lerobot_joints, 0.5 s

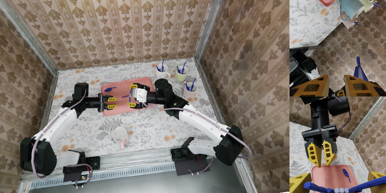R joints 37 64 52 -2 -30 -37, 236 -8 308, 34 92 -22, 85 -20 49, 64. L joints -20 73 51 -21 56 -97, 261 83 215, 15 -91 -38, 75 -15 64, 16. Camera -192 -49 961, 54 -4 -84, -10 -100 -2
{"right_j1.pos": 36.9, "right_j2.pos": 63.8, "right_j3.pos": 52.2, "right_j4.pos": -2.1, "right_j5.pos": -30.1, "right_j6.pos": -37.1, "right_grip.pos": 69, "left_j1.pos": -19.6, "left_j2.pos": 73.3, "left_j3.pos": 50.7, "left_j4.pos": -20.7, "left_j5.pos": 56.1, "left_j6.pos": -97.1, "left_grip.pos": 17}

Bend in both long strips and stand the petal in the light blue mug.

{"right_j1.pos": 27.3, "right_j2.pos": 60.4, "right_j3.pos": 47.7, "right_j4.pos": -4.3, "right_j5.pos": -25.7, "right_j6.pos": -26.6, "right_grip.pos": 65, "left_j1.pos": -16.0, "left_j2.pos": 73.2, "left_j3.pos": 56.2, "left_j4.pos": -34.7, "left_j5.pos": 60.2, "left_j6.pos": -59.1, "left_grip.pos": 84}
